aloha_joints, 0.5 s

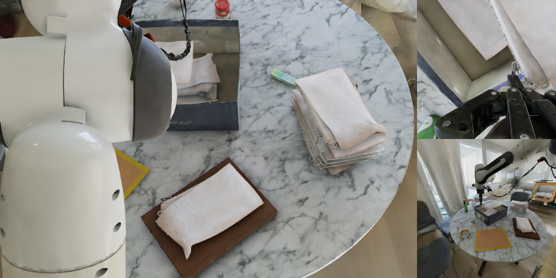R joints -8 40 24 -78 -19 119 -39, 736 112 186, 7 -2 -100, -83 55 -6, 1. Camera -10 -192 869, 55 10 -83, 5 -99 -9
[-0.142, 0.696, 0.411, -1.365, -0.325, 2.076, -0.678, 0.01]

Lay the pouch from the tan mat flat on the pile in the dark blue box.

[-0.119, 0.939, 0.385, -1.044, -0.376, 1.996, -0.896, 0.00]
